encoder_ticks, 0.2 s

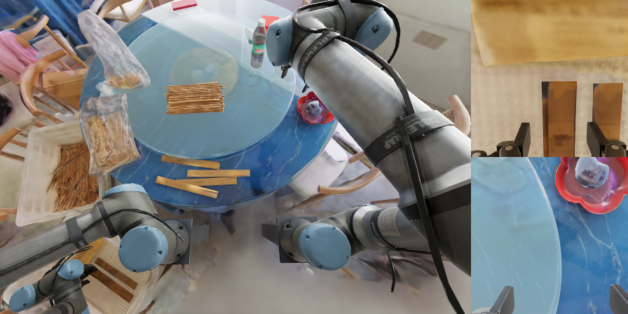R joints -72 -93 -98 -78 91 63, 524 -219 254, 0 -1 -100, -71 -71 0, 88. L joints 35 -152 -114 -3 92 63, -183 735 -286, -1 0 -100, 88 -47 -1, 56. Camera 69 -10 763, 34 0 -94, -1 -100 -1
1225,986,931,1156,3083,2762,88,2441,314,750,2011,3093,2765,56

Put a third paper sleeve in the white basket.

1225,986,931,1156,3083,2762,88,2443,314,749,2010,3090,2767,56
